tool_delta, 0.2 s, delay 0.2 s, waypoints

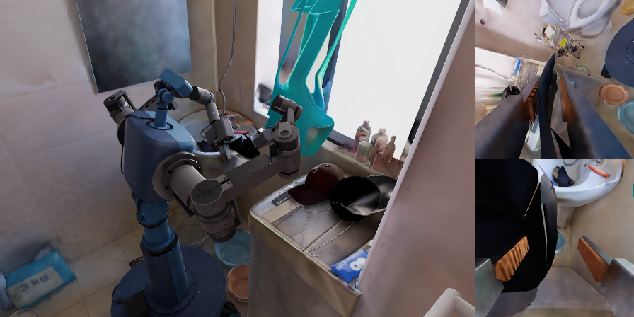R 99 681 1094, -40 79 48, 77 1 63, 55. L -46 660 967, 29 58 -76, -58 74 34, 17. Camera 1640, 0 56 83, 100 0 0

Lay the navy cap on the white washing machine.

R500499522500500500494 L500500500501500500483
